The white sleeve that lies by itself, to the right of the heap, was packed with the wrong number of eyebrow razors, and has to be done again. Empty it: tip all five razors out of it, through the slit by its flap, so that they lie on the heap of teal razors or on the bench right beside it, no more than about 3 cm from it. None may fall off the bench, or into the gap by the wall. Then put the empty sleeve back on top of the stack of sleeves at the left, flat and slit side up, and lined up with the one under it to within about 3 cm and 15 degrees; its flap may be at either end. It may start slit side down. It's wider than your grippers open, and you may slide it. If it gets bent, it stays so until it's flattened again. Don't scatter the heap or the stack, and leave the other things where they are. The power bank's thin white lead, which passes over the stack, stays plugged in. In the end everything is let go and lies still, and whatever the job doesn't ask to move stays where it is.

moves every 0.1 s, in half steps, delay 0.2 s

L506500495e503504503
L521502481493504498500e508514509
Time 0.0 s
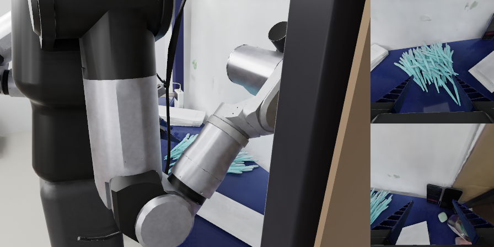C523 R576574395566560545557499418103e487568340 L491601473580555522527500404104e375542438

L543502458485508495500e519528521
L559502440482510495500e530540530
L573500420479514495500e541548539
L582496403475518496500e553554546
L583494389475524499500e566558554
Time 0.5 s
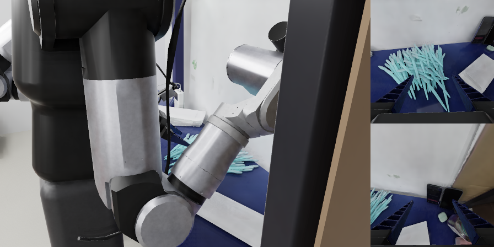C523 R576574395566560545557499418103e487568340 L500602463583555512522489403104e380548442

L579490379477526502500e578556559
L569488374483528505500e588552560
L558488376487530507500e596544564
L543492384493530510500e605534564
L528498398501530513500e611524561
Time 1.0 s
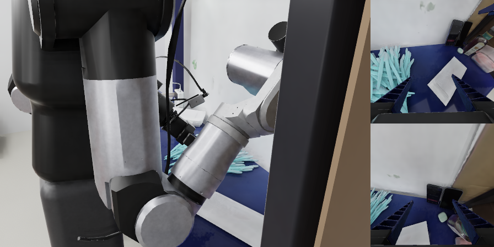C523 R576574395566560545557499418103e487568340 L518600434581557484502469405104e399561456

L518504419509526513500e614514559
L511508441516522512500e612502554
L507512464522518512500e610492549
L508514485525512510500e604484543
L511512503528508507500e595476538
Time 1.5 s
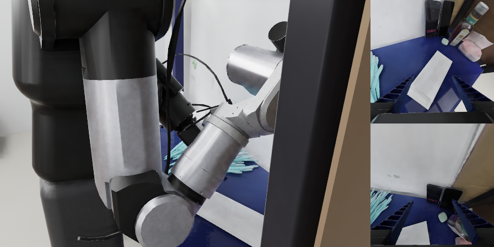C523 R576574395566560545557499418103e487568340 L524601413568567471486473405104e426565471

L511510517528506504500e582474530
L513506523525502501500e570472526
L512504527521500499500e556474519
L510500523516500499500e540480514
L506500516510500499500e524488508
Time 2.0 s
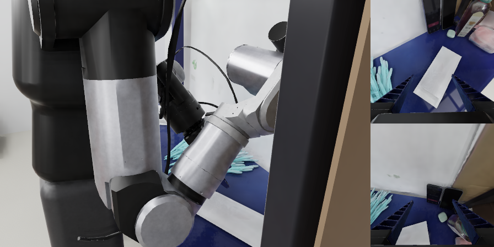C523 R576574395566560545557499418103e487568340 L526604416563576484483494402104e447560479

L503502506e510496502
hold
hold
hold
hold
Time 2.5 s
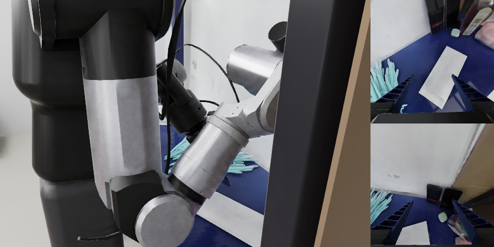C523 R576574395566560545557499418103e487568340 L527604418564576489483500402104e452557480

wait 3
L518508499500496503500
L534518499501494504500
L564530496501490507500
L582544495501488513500
L595548500501488513500
L595550503502486511500
L579550503504488510500
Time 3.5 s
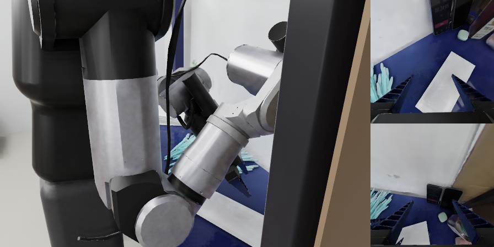C523 R576574395566560545557499418103e487568340 L541612417558581493489499401104e461557472

L564548501502490509500e559472454
L537548504501494507500e538478476
L520546506
L488530478501504501500
L470510449500508500500
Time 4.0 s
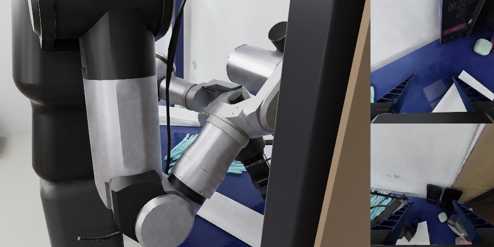C523 R576574395566560545557499418103e487568340 L557624417553585498497500400104e474552461

L454502417499520501500e505498490
L450502410499528501500e510492493
L441500415500532500500
L433500421500532500500
L422500430500534500500
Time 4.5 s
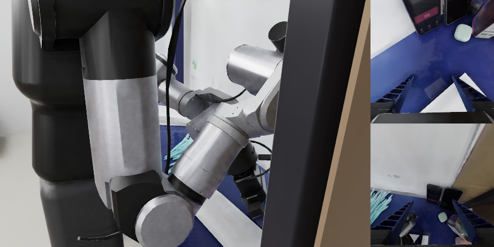C523 R576574395566560545557499418103e487568340 L549626402552585491482500402103e475552459

L416500441499534501500
L411500457499536501500e492498529
L408500465499536501500e493496534
L406500480500538500500
L403500486500540500500
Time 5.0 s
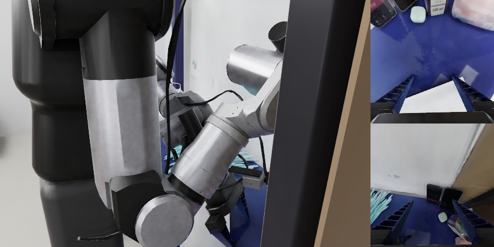C523 R576574395566560545557499418103e487568340 L529626387547585475454500411103e472554463

L405500503500540503500
L406500513500542503500
L425500528500534500500
L438500533500526500500
L467476520500512500500
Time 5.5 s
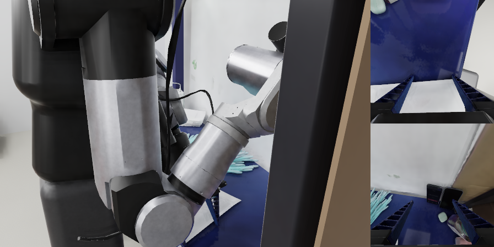C523 R576574395566560545557499418103e487568340 L506626388536585461426500433103e468551475

L486456505
L487458504481486506460
L475476517465472513460
L458486531457462518460
L453482529450456519473
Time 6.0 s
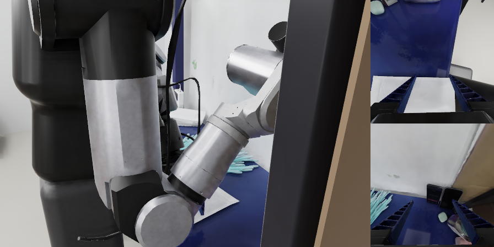C523 R576574395566560545557499418103e487568340 L499620393533582453425493434081e462547486

L451484532447452522486
L450484535447452522495
L452484536447454519500
L453486538448454520500
L449494539449458528500
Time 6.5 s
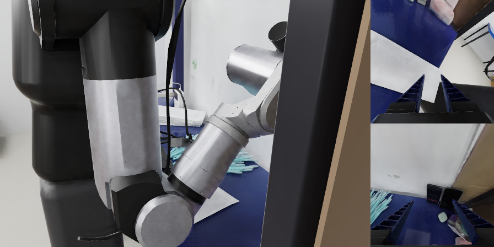C523 R576574395566560545557499418103e487568340 L487615401543562434460448425045e431544500

L447498537449462530500
L443508536452470536500
L435516533452480542500
L445518526462490535500
L454518521472494529500
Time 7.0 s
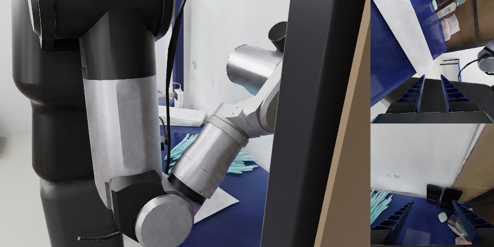C523 R576574395566560545557499418103e487568340 L474613409553541426503412453044e413538502

L476510509484496515500
L491506502
hold
hold
hold
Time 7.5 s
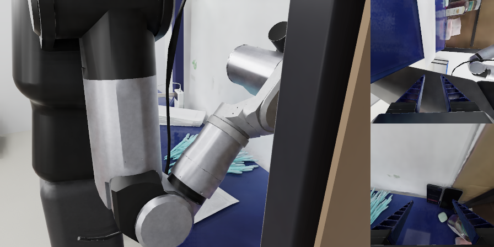C523 R576574395566560545557499418103e487568340 L466616412550536421520407470044e418537504

L513516493500498500500
L522532488500496500500
L532542476
L537546463501496499500
L534532463501496499482
L525522471500498500482
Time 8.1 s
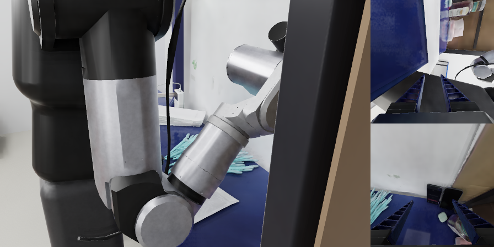C523 R576574395566560545557499418103e487568340 L471622408551536422520407470044e420543501

L513510485500500500475
L509504498500500500484
L507502505501500499492
L507502505501500499494
L507502505501498499494
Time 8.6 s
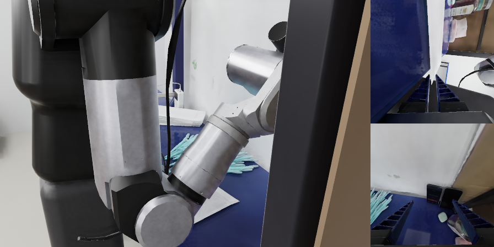C523 R576574395566560545557499418103e487568340 L474626403552536422521407471018e422549496

L507500505501498499494
L506498503501500499483
L506494503
L506484503497500497490
L507472505493498495490
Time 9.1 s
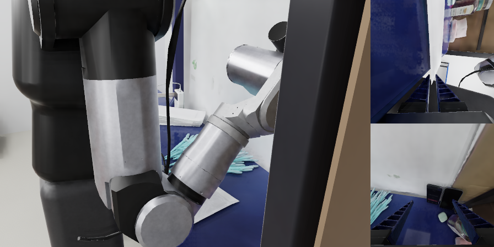C523 R576574395566560545557499418103e487568340 L474626403552536423521407470018e421548496

L510448505489498491490
L506428503485498489485
L506420516482488489488
L512416527479478489490
L517420545479466489490
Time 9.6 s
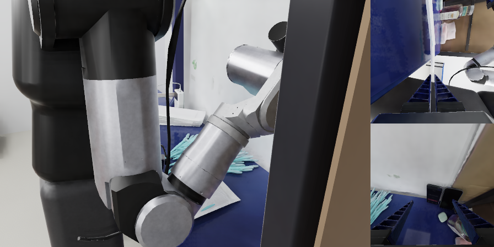C523 R576574395566560545557499418103e487568340 L476614405556526421515403479011e419545499

L520424557481458491490
L523436569478456496490
L527442573477456499490
L529452576477458502490
L529458576476460503490
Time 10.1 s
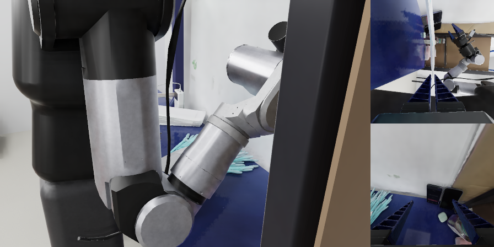C523 R576574395566560545557499418103e487568340 L483596420581508442511401501011e406539498

L522472556483472502490
L511482533490484501490
L505490514494492503490
L500494503
L499496499
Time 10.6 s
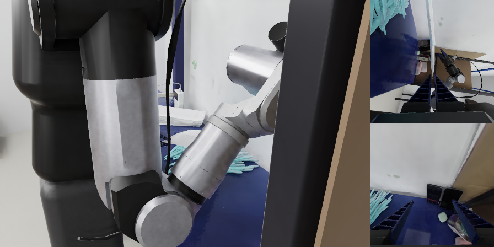C523 R576574395566560545557499418103e487568340 L489589434593503463510402518011e399537497

hold
hold
L500490506493500501490
L502482511486500502490
L508466523473498506490
L510454532464498508490
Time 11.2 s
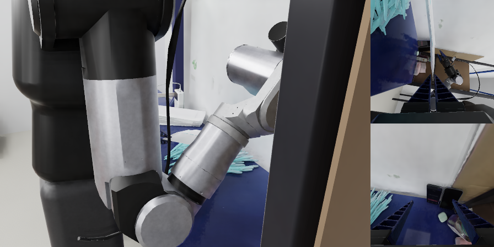C523 R576574395566560545557499418103e487568340 L489587435593503464511403522011e399535498

L513450535463500507490
L513450535461500508490
L514446542463500510490
L515442546464500511490
L518440549464500511490
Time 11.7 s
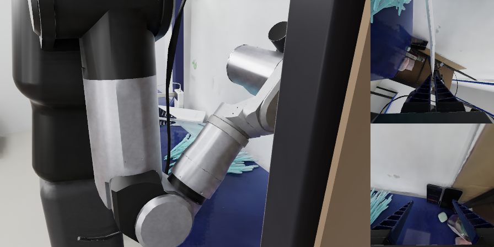C523 R576574395566560545557499418103e487568340 L492576445594498465518416552011e402527504

L519440550464500511490
L515454537474500507490
L509468524484500504490
L505484512491500502490
L503494503
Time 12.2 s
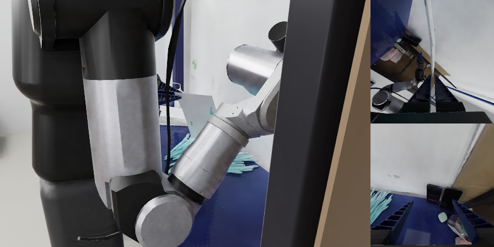C523 R576574395566560545557499418103e487568340 L496563456594498466525437573011e405513510

L498486491
L495474483
L489454470
L486442461496500501490
L484442453
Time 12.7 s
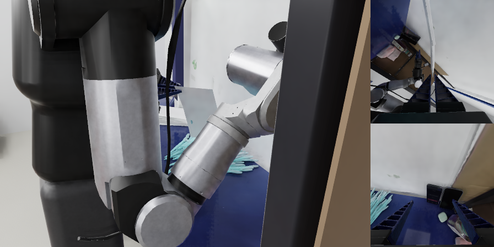C523 R576574395566560545557499418103e487568340 L495558455594498466525438574011e405510510

L481450447
L476468435500500500490
L473482427504500499490
L474492424504500499490
L475496428501500499490
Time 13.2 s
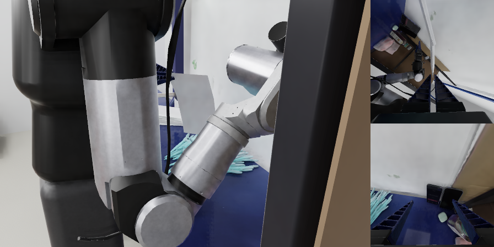C523 R576574395566560545557499418103e487568340 L491547441594497466525437573011e402506509

L481498447500500500490
L489498467
L494498484
L497498494
hold
